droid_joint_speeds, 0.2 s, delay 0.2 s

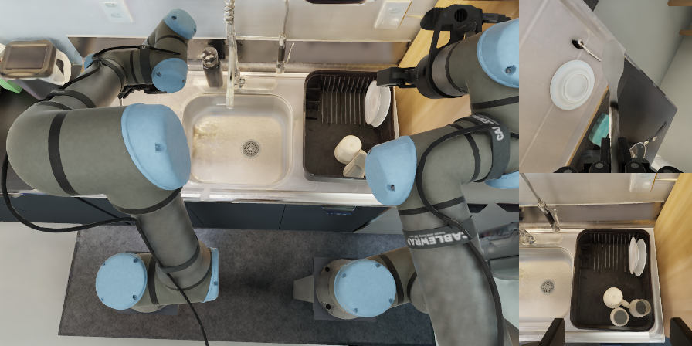R joints -73 -55 -112 -77 84 16, 380 -315 598, 46 1 -89, 0 -100 -1, 88. L joints -83 -111 -108 -61 135 -211, 511 372 307, -22 68 -70, -46 55 69, 9. Camera -13 -42 1204, 31 2 -95, 3 -100 -1

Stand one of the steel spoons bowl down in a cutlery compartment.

[0.00, 0.00, 0.00, 0.00, 0.00, 0.00, 0.00, -0.01, -0.01, -0.02, 0.05, 0.02, -0.02, 1.00]
